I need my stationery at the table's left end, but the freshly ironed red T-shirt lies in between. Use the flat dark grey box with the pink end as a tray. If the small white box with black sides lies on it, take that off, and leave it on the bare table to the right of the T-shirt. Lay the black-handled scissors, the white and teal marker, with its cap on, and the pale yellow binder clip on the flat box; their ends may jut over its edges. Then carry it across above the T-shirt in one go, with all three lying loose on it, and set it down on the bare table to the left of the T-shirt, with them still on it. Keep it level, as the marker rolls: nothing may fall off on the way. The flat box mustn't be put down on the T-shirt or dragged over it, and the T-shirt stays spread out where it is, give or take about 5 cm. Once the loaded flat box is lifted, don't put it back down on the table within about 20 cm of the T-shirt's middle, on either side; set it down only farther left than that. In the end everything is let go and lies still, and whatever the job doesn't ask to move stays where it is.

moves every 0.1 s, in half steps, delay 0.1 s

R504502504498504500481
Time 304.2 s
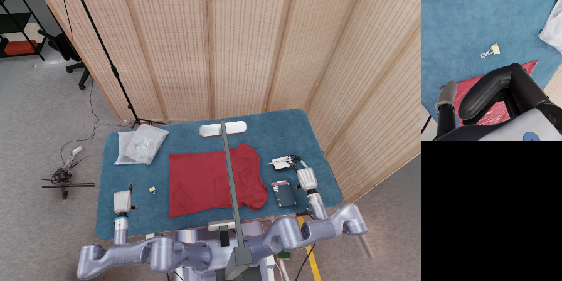C558 R600799379459580544487447584104e624731302 L393802357537580547482456588105e387729278

R507506507496508500481
R521516525490522501473
R536524538484534502482
R549532552477548508473
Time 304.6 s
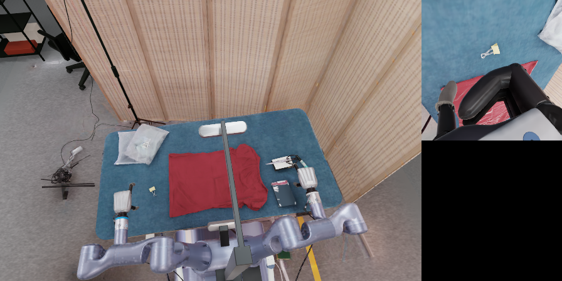C558 R606803385468584544504455589061e624731306 L393802357537580547482456588105e387729278

R558538561475558511482
R555542565474560517490
R553544564475560521500
R553548564479558524500
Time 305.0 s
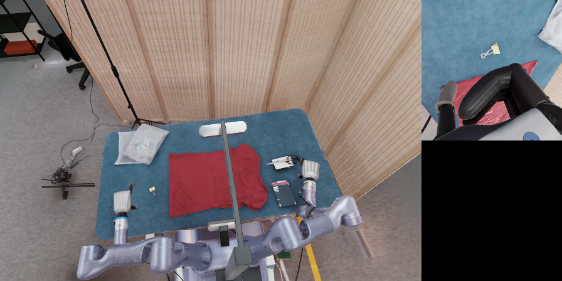C558 R618810396476589540540471587046e621732314 L393802357537580547482456588105e387729278

R553552564483558524500
R553566564485558526500
R549578566489556529500
R538574555493548527500
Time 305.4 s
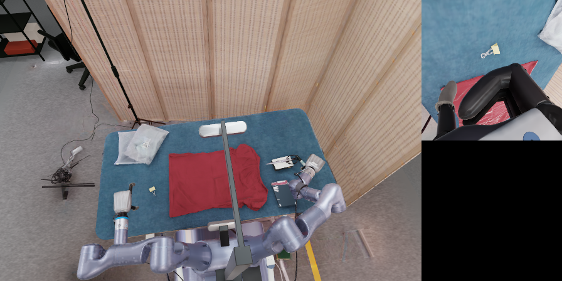C558 R631823409479589540575489565046e612738327 L393802357537580547482456588105e387729278

R529566547495540524500
R515540530498524516500
R500518518499512510500
R499506508
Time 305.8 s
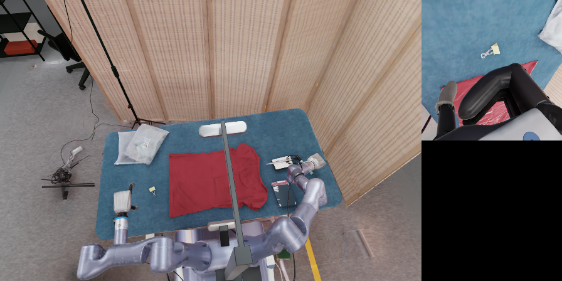C558 R636831415477588542587500549046e603745335 L393802357537580547482456588105e387729278

R498502504
R496502500
hold
hold
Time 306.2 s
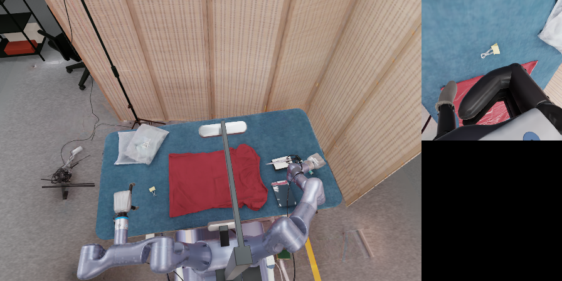C558 R636832416477588542587500549046e602746336 L393802357537580547482456588105e387729278

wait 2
R500504500
R500508500
R498522500
R496534502
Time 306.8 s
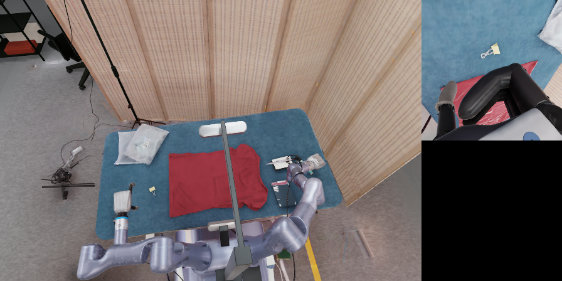C558 R637834415477588542588500548046e600748336 L393802357537580547482456588105e387729278

R494540501
R494540503
R494528503
R494516501
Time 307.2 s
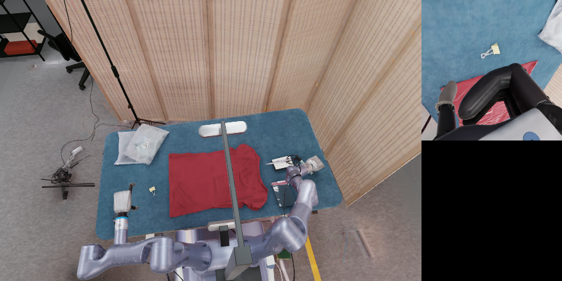C558 R636840415477588542588500548046e597753336 L393802357537580547482456588105e387729278

R496508502502498500460
R498508502502498500460
R498508500498498500488
R498508498498500500492
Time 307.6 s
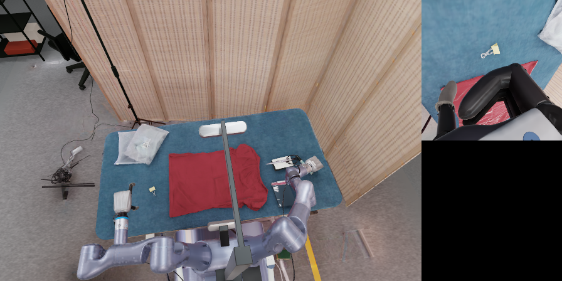C558 R636841416477587543588500548013e596754336 L393802357537580547482456588105e387729278

R496506498500500500492
R494506495500500502492
R494506495
R496506496
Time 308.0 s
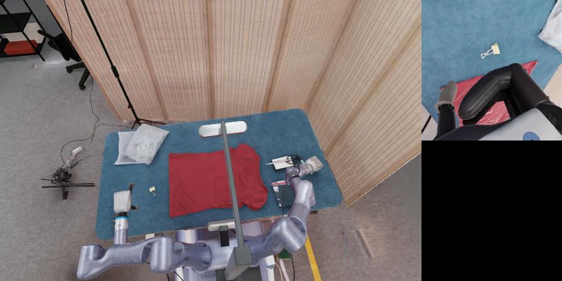C558 R636841416477587543588499548013e595754336 L393802357537580547482456588105e387729278

R496506498
R496506498
R496506498
R496506498
R496506498
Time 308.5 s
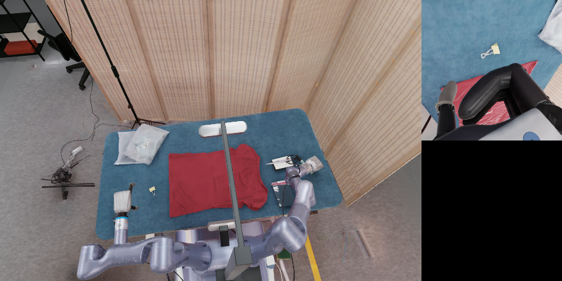C558 R637841416477587543588499548013e595754336 L393802357537580547482456588105e387729278

R496506496
R494506495
R496494496 L502502500500498500481
R496482498 L502502502498494500481
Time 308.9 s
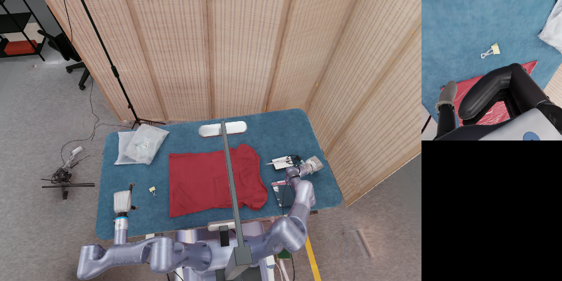C558 R636841416476587543588500548013e597752336 L393802357536580547482456588095e387730278

R494446495 L507510509494480497475
R497412494 L511516511490468499484
R482410478502510496492 L522524517489456493476
R458426459500514496492 L526526521487448489483
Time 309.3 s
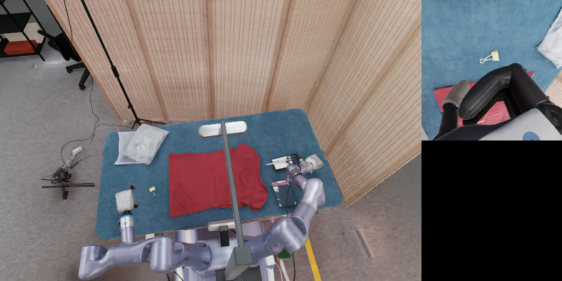C558 R630828412477587543589501546013e603744336 L394805359522584549460462584055e389738280

R420460441500518498492 L532528524488442485476
R409476433502520496492 L532530524488440485484
R394492424500520498492 L536534524490442481494
R394492424500520498492 L535534526490442481500
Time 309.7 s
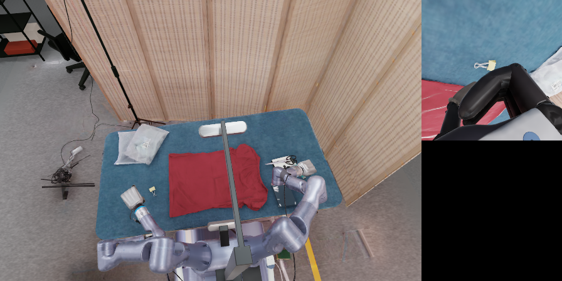C558 R613825399482587545594501535013e600744338 L397810363510587548430472566033e396754289

R392492426500520498492 L534534524490442483500
R392494426500520498492 L536532524492442481500
R410500438500516498492 L534540522494442481500e610562575
R427506450500512498492 L534546524496442481500e613544571
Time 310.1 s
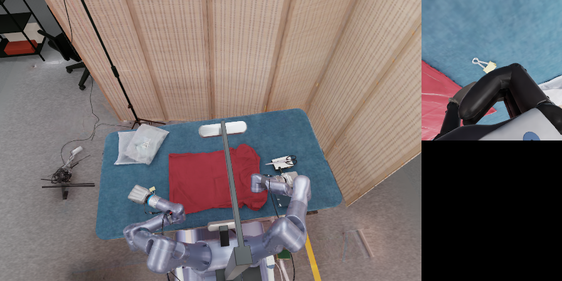C558 R591825382489588547598501520013e587753341 L402818368499589545404485526033e418770308

R459524473502508498492 L536560520496444479500
R481540490e463514506 L534566522496446481500
R496544500e473506507 L530558519498456484500
R498544502 L528546517500466486500
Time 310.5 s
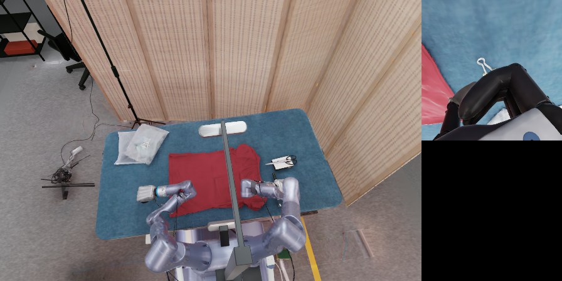C558 R587833379491588547598501518013e581758342 L406828371493590544400496492033e434772319

R500530504 L517524510499480492500
R499514506 L513510508498492496500e517476528
R501502506502500498528 L508504503e502482518
R499500506502500500528
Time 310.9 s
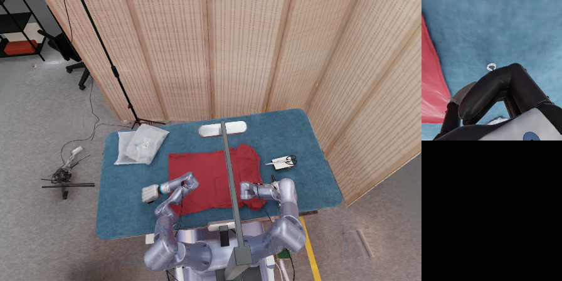C558 R587837379492588547598500517014e578759341 L408832372492590543402500482033e441769326

R499500506502500500518e495488509
R502496504502500498505e495488509
R501492506
R503492506
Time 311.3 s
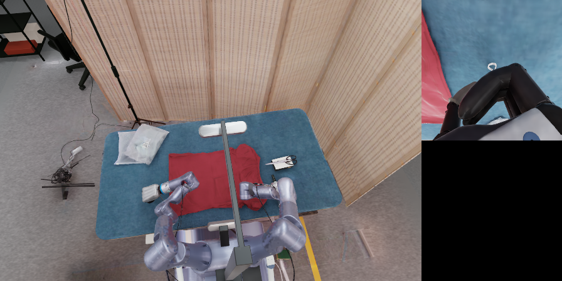C558 R586837379491588547598500518029e577759342 L408832373492590543402500482033e441768326

R502496504
hold
hold
hold
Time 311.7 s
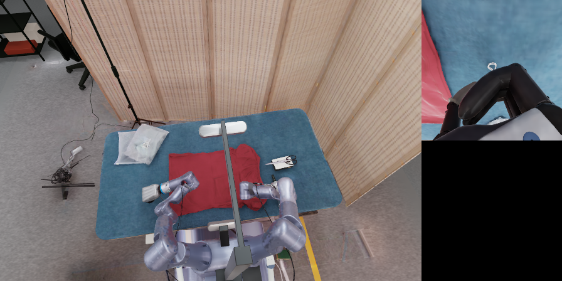C558 R587837380492587548598500518029e577759342 L408832373492590543402500482033e441768326

hold
L500504500
L500508498
L502522498
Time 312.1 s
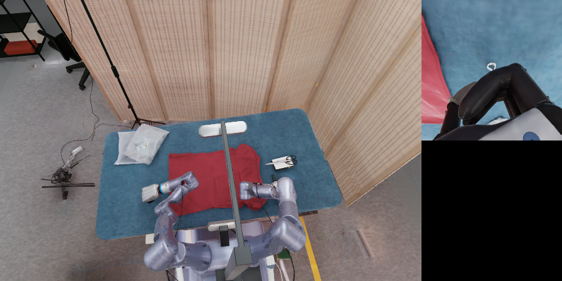C558 R587837380492587548598500518029e577758342 L408832373492590543402500482033e441768326

L504536496
L506540499
L506540499e523494511
L506530499e517490512
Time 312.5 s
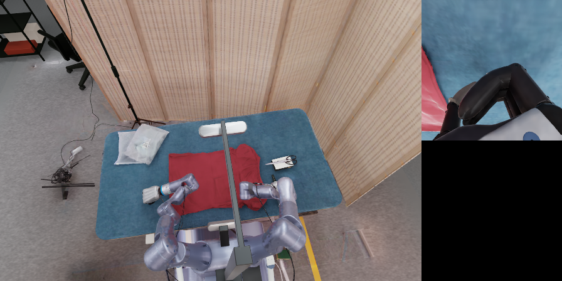C558 R587837380492587548598500518029e577758342 L408839372492590543402500482033e444768327

L502516500
L500510504500500500486
L500514502500500500486
L504512500500500498475
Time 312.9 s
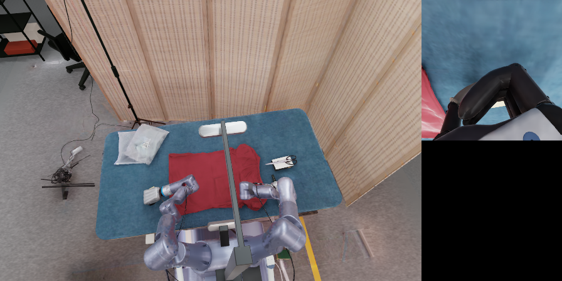C558 R587837380492587548598500518029e577758342 L407842372492590543402499482020e446767328

L506510499500500498481
L504506498500500500489
L506506499500500500489
L506506499500500498489
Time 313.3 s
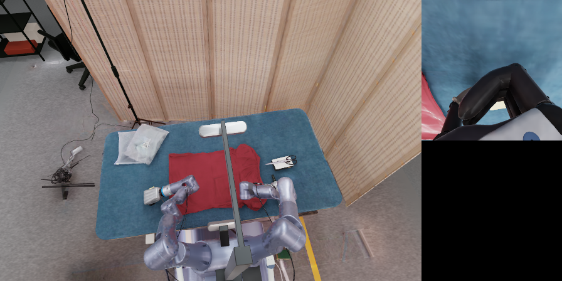C558 R587837380492587548598500518029e577758342 L408842373491590543402499482014e447767328

L506506499
L504506496
L502504496
L502504496
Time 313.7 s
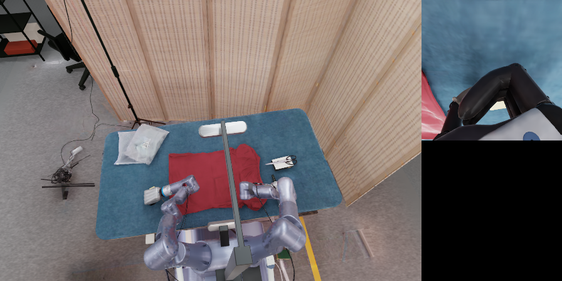C558 R587837380492587548598500518029e577758342 L408842373492590543402499482014e447767328

L502504496
L502504498
L502504498
L502504498
L502504498
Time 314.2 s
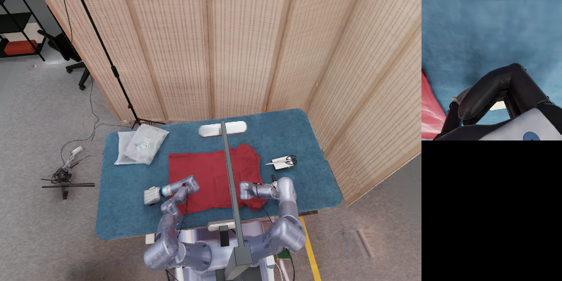C558 R587837380492587548598500518030e577758343 L408842373492590543402499482014e447767328

L502504498
L502504498
R500488500 L504490498498502500490
R498476500 L508478499
R477448506500488500506 L529442509500518500490
R456428511498476500506 L546412519502532502490
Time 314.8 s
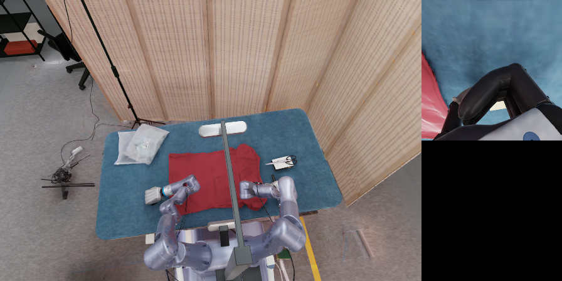C558 R585832380490587548598500521030e577755344 L413838373497591542401502489014e443767327

R425436524498456500510e484446532 L573424528504550504490
R398456533498442500509e464448534 L597448535504564504490e471486505
R377476535498432500512 L618476539502574500490e483482512
R371484538500428498509 L616486541502576502490
